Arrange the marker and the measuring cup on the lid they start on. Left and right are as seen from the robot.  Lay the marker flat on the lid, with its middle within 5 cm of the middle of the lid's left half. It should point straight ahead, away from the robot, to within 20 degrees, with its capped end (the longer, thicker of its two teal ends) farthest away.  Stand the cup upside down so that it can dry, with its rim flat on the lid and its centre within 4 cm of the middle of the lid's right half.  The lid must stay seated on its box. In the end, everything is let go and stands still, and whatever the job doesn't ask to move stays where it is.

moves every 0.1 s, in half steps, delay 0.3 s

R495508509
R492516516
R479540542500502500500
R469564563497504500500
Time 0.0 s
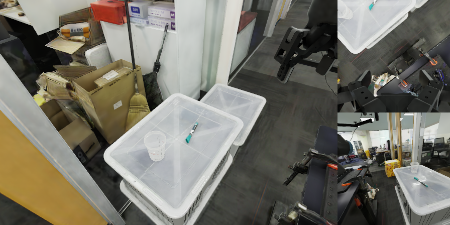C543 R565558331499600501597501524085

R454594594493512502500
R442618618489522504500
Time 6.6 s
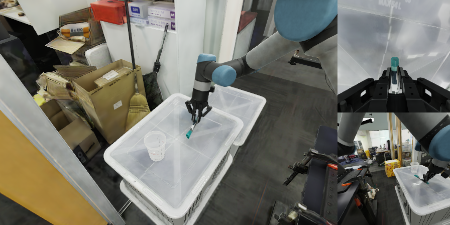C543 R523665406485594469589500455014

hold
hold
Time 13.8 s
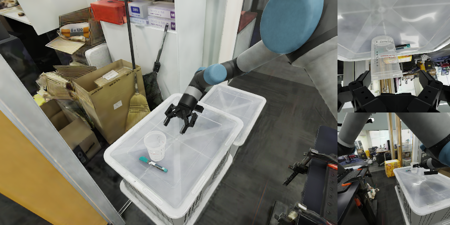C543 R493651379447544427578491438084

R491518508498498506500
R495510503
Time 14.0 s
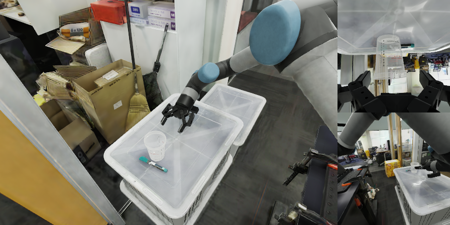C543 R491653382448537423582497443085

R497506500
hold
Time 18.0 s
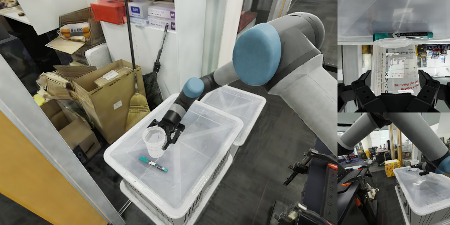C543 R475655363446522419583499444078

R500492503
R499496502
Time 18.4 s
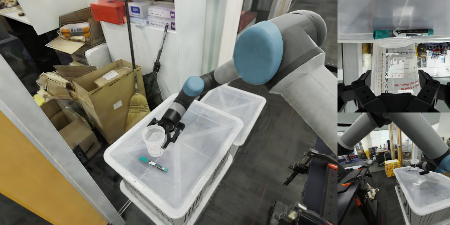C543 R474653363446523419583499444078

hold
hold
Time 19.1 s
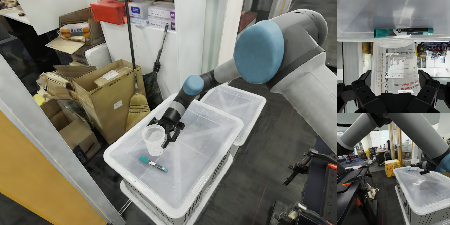C543 R475652364446523419583500444078

R567468576572482614490
R570470581587480634490
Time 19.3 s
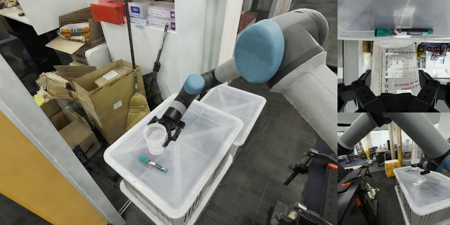C543 R476652365445522419583505445078

R574472584597480647490
R575476588606480654490
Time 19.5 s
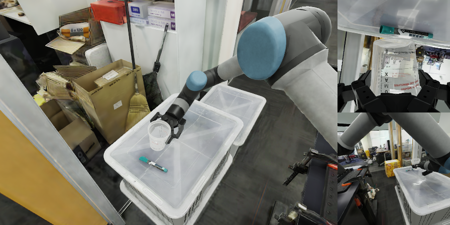C543 R479650369444521420583523449078

R578478590614482661490
R582482596623482668490
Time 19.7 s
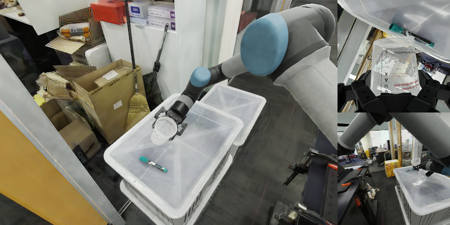C543 R483648373442520421575550457078

R586488600631484675490
R591492603638486681490
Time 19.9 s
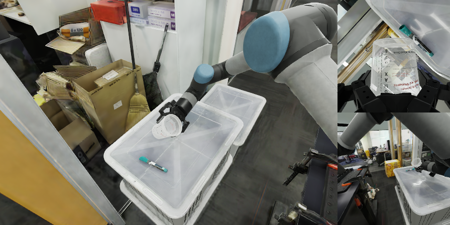C543 R486647377440518422561574470078

R594496606647486686490
R599498610656488691490
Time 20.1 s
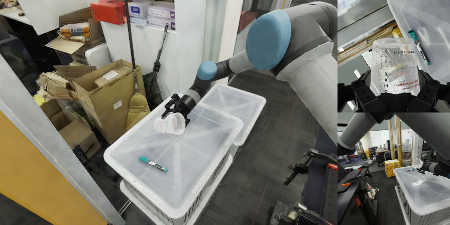C543 R490645382438516423540591487078

R603500614664490697490
R610508621671492698490
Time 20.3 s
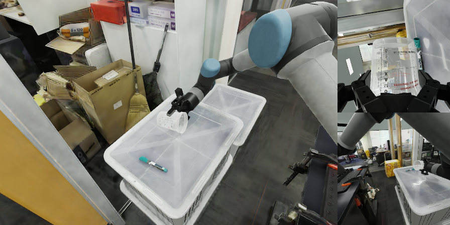C543 R493644386436514425516599505078

R616516627677496700490
R611542620663498680490
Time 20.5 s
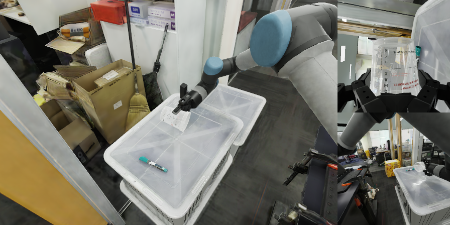C543 R497644390434513426491597524078

R606568613645500661490
R592588596621500633490
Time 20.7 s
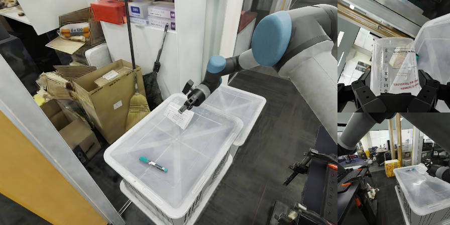C543 R500643394432511427469585542078

R576604578599502607490
R560606560573502581490
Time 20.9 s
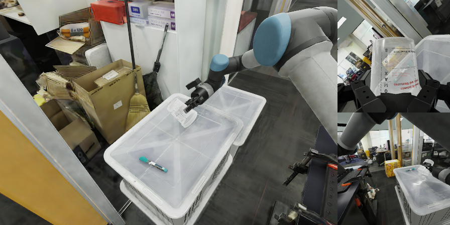C543 R503643397431509429454571554078

R544600541549502553490
R532578527527500530490
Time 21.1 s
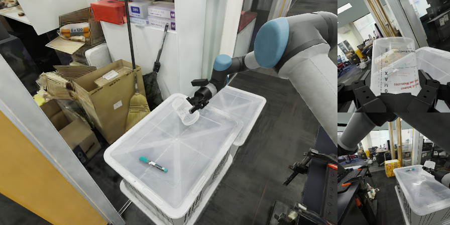C543 R508646403428507431438538568078

R526560519513500513490
R521544515505500507490
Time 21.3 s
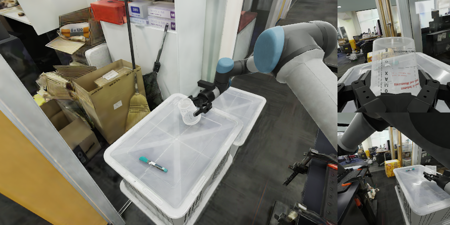C543 R512652408427505432433513573078

R518534512
R514524509
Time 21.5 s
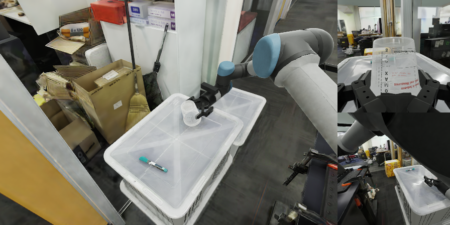C543 R514657410426505433433502574078

R510518503
R506514499
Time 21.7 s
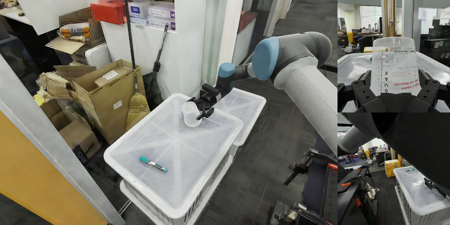C543 R516660411426505433433500574078

R504512498
R504512498
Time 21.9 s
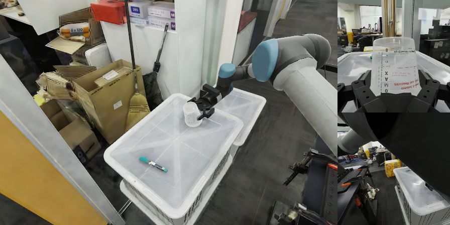C543 R516661412426505433433499574078

R503512497
R503512497
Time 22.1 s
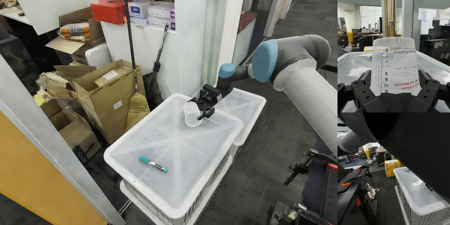C543 R517661412426504433433499574078

R503510497
R503510497
R503510497
R503510497
R503510497
R503510497
R503510497
R503510497498500499514
R503508497498500499507
R503508497498500499507
R501508496498500499507
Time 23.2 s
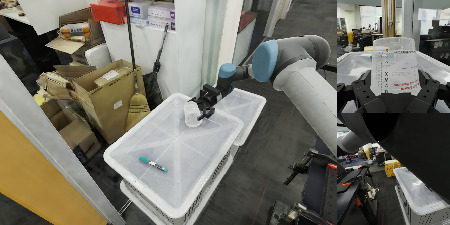C543 R517661412426504433433499574078

R507502501498500499506
R512496505
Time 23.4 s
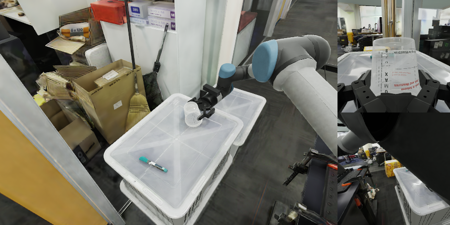C543 R517661412426504433433499574078

R524478518
R537460530501500498500
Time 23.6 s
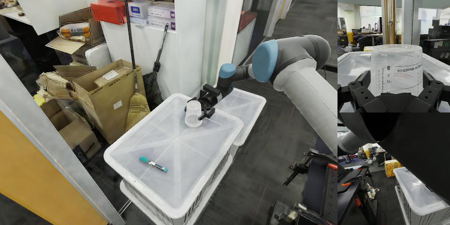C543 R517661412426505433433500574085

R554434547506500492500
R566412562513500487500
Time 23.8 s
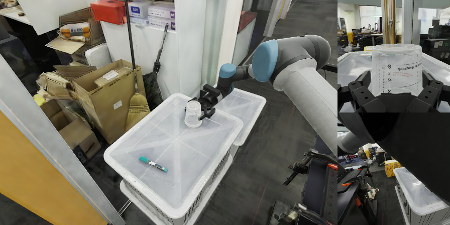C543 R517661412426505433433500574085

R570406566516500484500
R569408564517500483500
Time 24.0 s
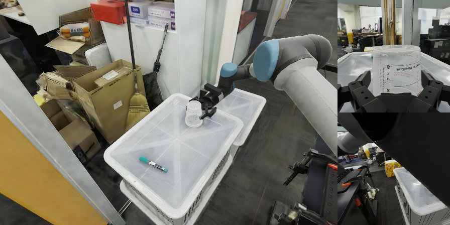C543 R519660413426505433433500574085

R555424553514500486500
R544438541510500490500
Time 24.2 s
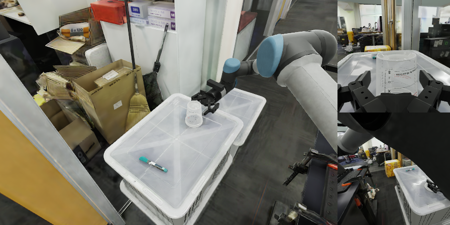C543 R523656417426507433433500574085

R528458528507500495500
R517472517
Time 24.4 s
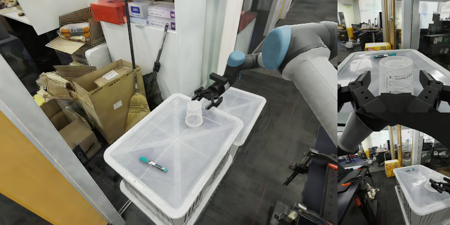C543 R527650421427512433433500574085

R510482510
R503486505
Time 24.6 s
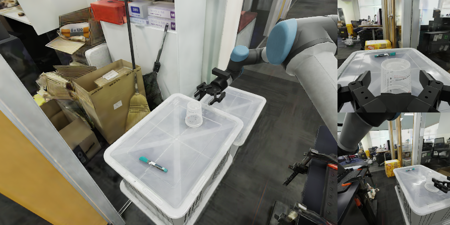C543 R530647423427516433433500574085

R502488504
R499488504
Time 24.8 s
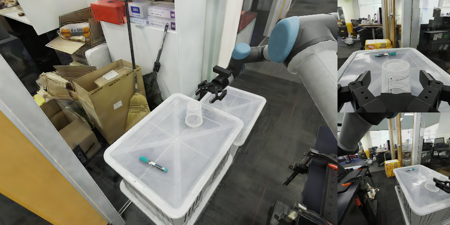C543 R531645424427516433433500574085

R499490504
R500492503
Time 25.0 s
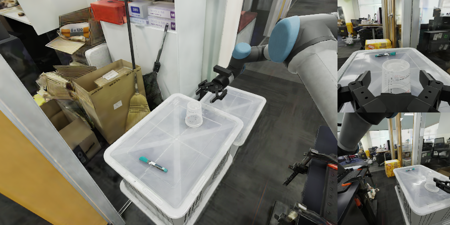C543 R532645424427517433433500574085

R499496502
hold
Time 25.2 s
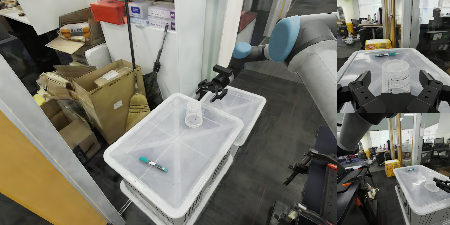C543 R532645425427517434433500574085

hold
hold
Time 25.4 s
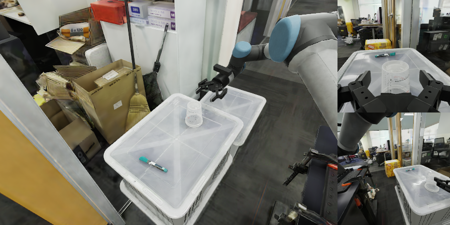C543 R532644425427517434433500574085

hold
hold
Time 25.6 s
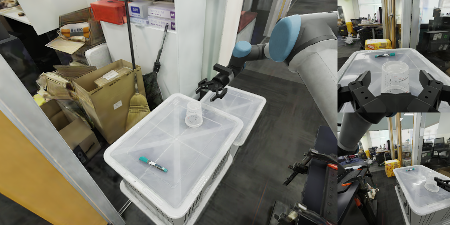C543 R532644425427517434433500574085

hold
hold
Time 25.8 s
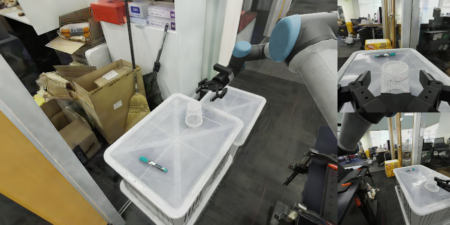C543 R532644425427517434433500574085

hold
hold
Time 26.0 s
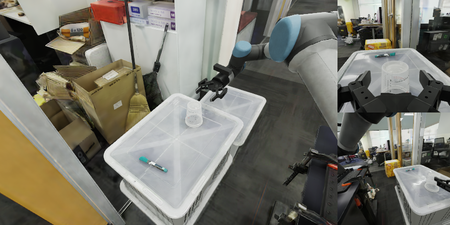C543 R532644425427517434433500574085

hold
hold
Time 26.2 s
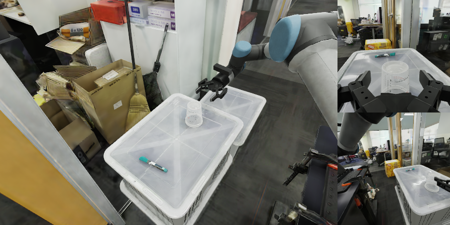C543 R532644425427517434433500574085

hold
hold
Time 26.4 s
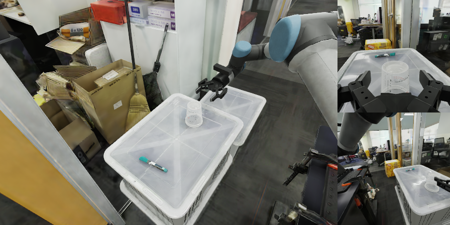C543 R532644425427517434433500574085

hold
hold
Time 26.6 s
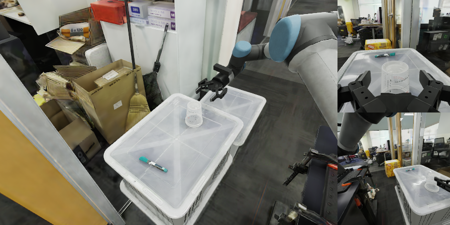C543 R532644425427517434433500574085

done
